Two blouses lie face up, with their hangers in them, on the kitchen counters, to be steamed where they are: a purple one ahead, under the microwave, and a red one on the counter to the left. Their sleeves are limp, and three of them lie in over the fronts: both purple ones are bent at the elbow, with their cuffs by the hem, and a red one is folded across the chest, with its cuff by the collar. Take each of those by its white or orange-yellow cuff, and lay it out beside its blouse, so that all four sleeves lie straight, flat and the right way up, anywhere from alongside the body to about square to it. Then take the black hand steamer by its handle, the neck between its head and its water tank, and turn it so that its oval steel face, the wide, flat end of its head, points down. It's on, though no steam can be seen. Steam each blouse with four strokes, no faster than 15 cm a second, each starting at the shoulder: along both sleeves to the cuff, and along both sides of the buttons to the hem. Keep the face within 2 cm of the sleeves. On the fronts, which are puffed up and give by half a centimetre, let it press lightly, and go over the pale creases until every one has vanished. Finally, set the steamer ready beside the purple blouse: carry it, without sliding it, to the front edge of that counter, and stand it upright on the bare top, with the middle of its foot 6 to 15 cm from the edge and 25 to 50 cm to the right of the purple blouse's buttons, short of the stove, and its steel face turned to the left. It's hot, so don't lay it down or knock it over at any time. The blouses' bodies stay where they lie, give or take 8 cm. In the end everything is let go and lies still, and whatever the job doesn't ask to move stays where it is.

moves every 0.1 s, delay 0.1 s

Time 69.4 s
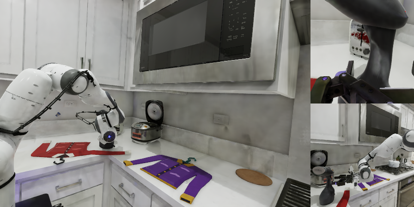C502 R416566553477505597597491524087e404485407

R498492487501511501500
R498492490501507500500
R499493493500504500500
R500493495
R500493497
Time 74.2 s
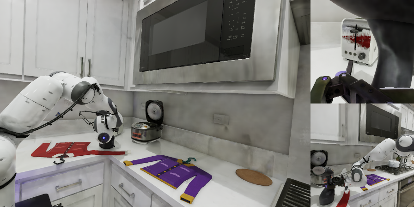C502 R411570569482503598598493518087e408494418

R499502503
R500502502
hold
hold
hold
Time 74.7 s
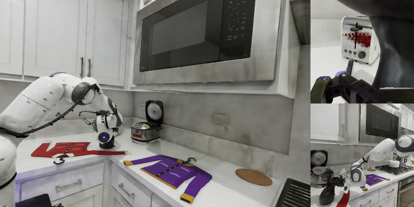C502 R411571570482504598598491518087e408495418

hold
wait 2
R499499499500500501460
R499499499500500501460
R499499499500500501460
R499499499500500501460
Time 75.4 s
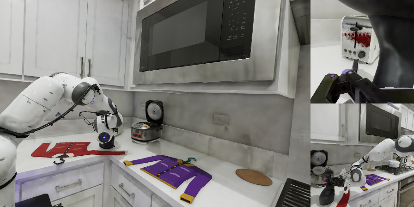C502 R411571570482504598598491518063e408495419

R499499499500500501460
R499499499500500501460
R498499499500499501460
R498499499500499501460
R498499499500499501460
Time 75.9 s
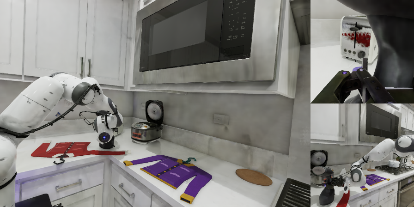C502 R411571570482504598598491518047e408495419

R498499499
R498499499
R498499499
hold
hold
hold
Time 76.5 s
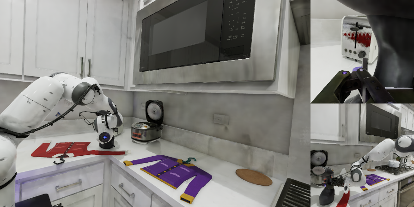C502 R411571570481504598598491519047e408495418

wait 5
R499493499
R500487499
R500477500
R501467500
R493451496499498494490
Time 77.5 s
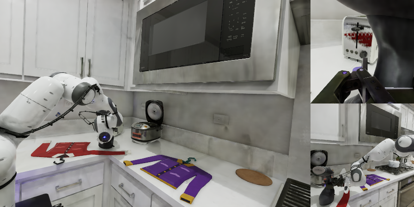C502 R410571570481505598598494520047e407494417

R486435492499495488490
R479431487500492481490
R474433483501489478490
R471444480502488476490
R470456478502488475490
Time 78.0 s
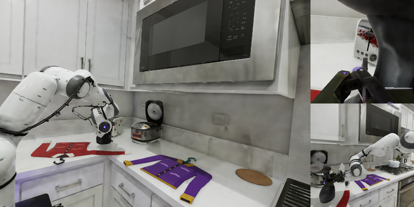C502 R400559566470514594592479533047e401488413

R471465479503488475490
R471469480503488475490
R471470481505488474490
R471470483506487474490
R470470484508487474490
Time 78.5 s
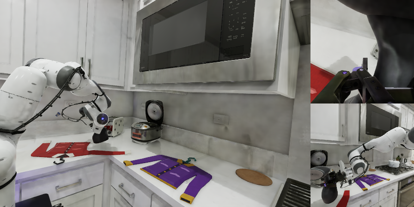C502 R386559558458526587576457549047e394481407

R471471484509487473490
R471474485510487473490
R471475485511487474490
R472477486512487474490
R472479486513486474490
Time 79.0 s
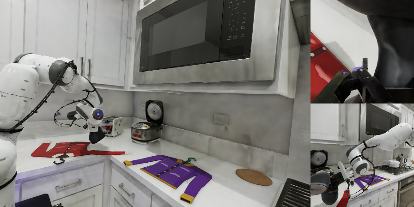C502 R371561550450534580551437559047e388478403

R473480487514486474490
R473482488514486475490
R472483489515486475490
R472484489516486476490
R472485490517486476490
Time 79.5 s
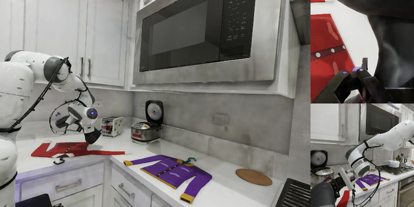C502 R358566542445541573521422560047e383476401

R473487490518486476490
R473488492519486477490
R473488493520486478490
R473488494521486479490
R472488495522486480490
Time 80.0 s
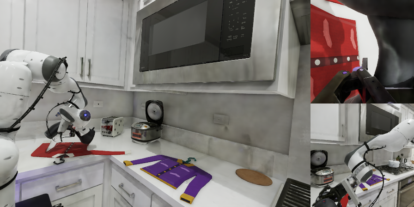C502 R344574534440545566489414549047e380476400

R472477496523487480490
R472467496524487481490
R472457497524486482490
R471449496525486482490
R470446495526486483490
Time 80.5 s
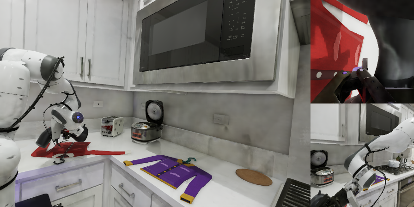C502 R332576528437546562464411529047e377475398

R469445494527485484490
R469449493528485485490
R469453493528485486490
R472464495527486488490
R475473497526488490490
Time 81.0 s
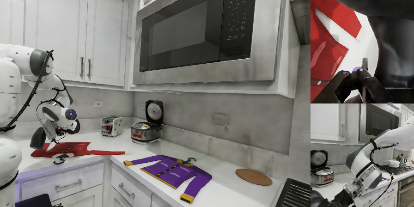C502 R319570521432544558447415500047e371473393

R484476503522491493490
R493481508517495496490
R499483514514498498490
R500480518513499499490
R500480520512500500490
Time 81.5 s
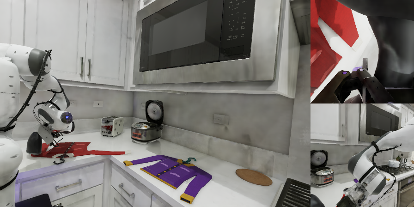C502 R315575516429542557442419489047e371473393

R500480521511500500490
R501480521511500500490
R501478522511500500490
R502478522511501500490
R502478523511501500490
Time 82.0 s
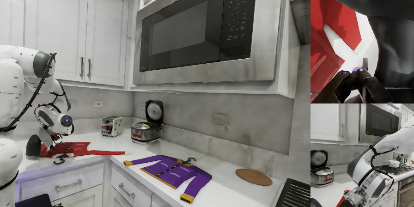C502 R314578515429542556443419488047e372474395

R502478523511501500490
R503477523511501500490
R503475524511501499490
R503473523511501499490
R503474523511501499490
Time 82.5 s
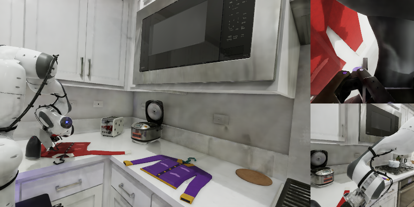C502 R314580516429542556443419488047e373474397

R503474523511501499490
R503474523511501499490
R501475521510500499490
R499480516508500500490
R498487509505499500490
R498495502
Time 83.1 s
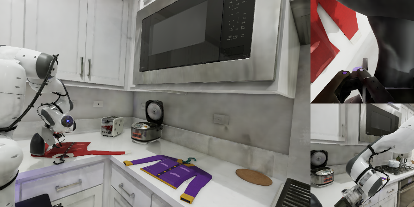C502 R315573522430536561443420481047e374474397

R499501498
R499503497
R500503497
R501502497
R501501498
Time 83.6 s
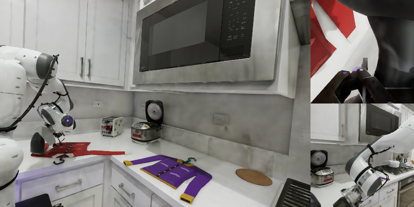C502 R314573522429536561443420480047e374475398

R501501498
R501501498
R500501498
R496504507499500498490
R492507516498500496490
R487506527499500496490
R484505536
R483503542
R484504544500500499490
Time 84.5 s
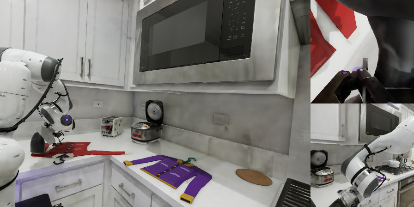C502 R311574526430538560441422481047e375476402

R485504545501500500490
R485505545
R485505544501501499490
R485504544501502499490
R484503543
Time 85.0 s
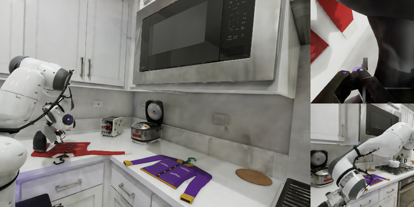C502 R305574540429536561442421479047e379484415

R483503543502501499490
R483503543
R484503543502502499490
R485503543
R485503543
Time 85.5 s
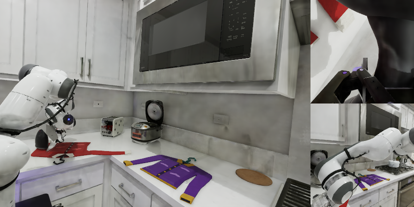C502 R299574552429534562443421477047e378491426

R484503544
R484502545499503499490
R484502546498504500490e481531528
R484502546498504500490e478532527
R484502546498504500490
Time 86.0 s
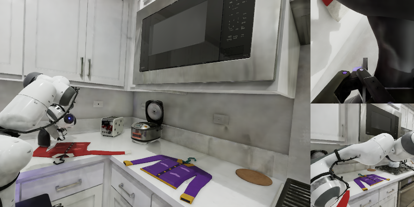C502 R294574564429533562442422476047e374500434

R484501546498504499490
R486502547497506499490
R487504548496507499490
R489503545496507499490
R491503541497507500490
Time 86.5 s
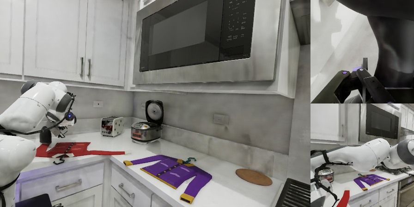C502 R288574577430536562441422479047e367508440

R493501534498506500490
R496499530499506500490
R500483522500505500490
R503467516500505500490
R504470512500504500490
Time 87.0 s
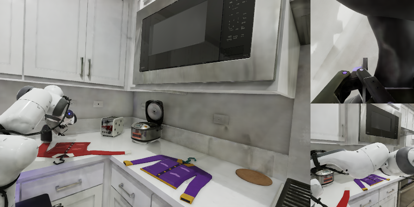C502 R285571584432538563440422482047e360514442

R504478508500504500490
R503489505500503500490
R503497503
R503501503
R503501503
